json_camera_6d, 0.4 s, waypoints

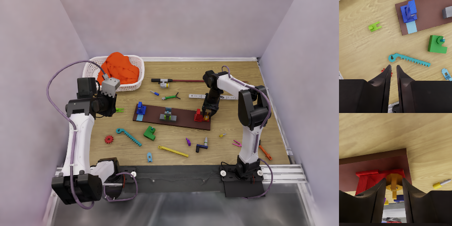R 207 12 1028, -5 58 81, 94 30 -16, 27. L -254 -17 843, 24 -14 96, 92 33 -18, 10. Camera 938, 1 -49 -87
{"right": {"position": [0.207, 0.012, 1.028], "rotation": [0.334, -0.759, 0.558, 0.942, 0.298, -0.157], "gripper": 0.027}, "left": {"position": [-0.254, -0.017, 0.843], "rotation": [0.295, -0.932, -0.212, 0.924, 0.334, -0.184], "gripper": 0.010}}

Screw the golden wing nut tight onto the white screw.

{"right": {"position": [0.210, 0.012, 1.030], "rotation": [0.514, -0.678, 0.525, 0.854, 0.459, -0.244], "gripper": 0.000}, "left": {"position": [-0.254, -0.017, 0.843], "rotation": [0.295, -0.931, -0.213, 0.924, 0.335, -0.184], "gripper": 0.010}}
